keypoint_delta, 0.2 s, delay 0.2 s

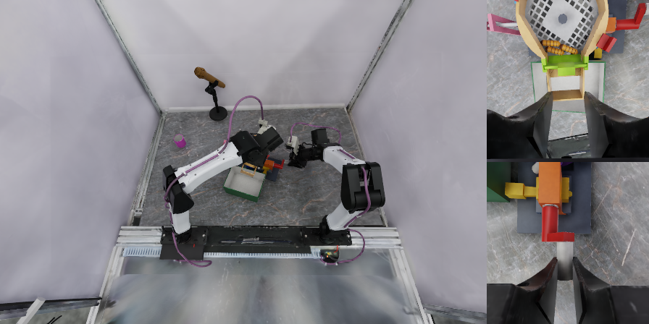R 179 886 500, -74 63 25, 32 0 95, 17. L 8 735 436, 6 81 59, 92 19 -35, 35. Camera 971, -4 87 50, 100 5 0

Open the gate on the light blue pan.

R500500500505500517494500483 L509503492492494514485484514
